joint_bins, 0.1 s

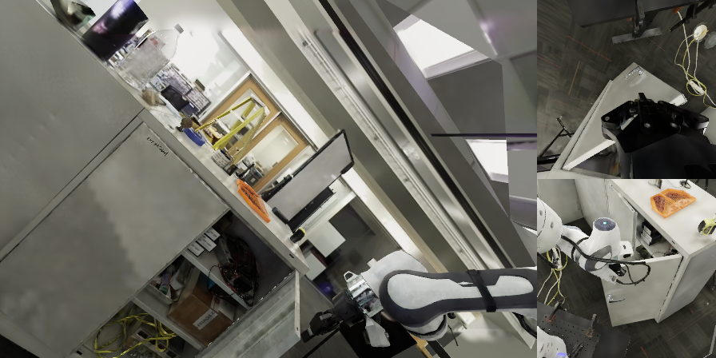R joints -10 -5 -12 -155 1 155 -12, 393 -156 -54, 7 0 -100, 20 98 1, 0. Camera 359 524 189, 60 -80 -6, -52 -44 73

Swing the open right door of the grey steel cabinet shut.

128 130 129 129 126 128 130 1
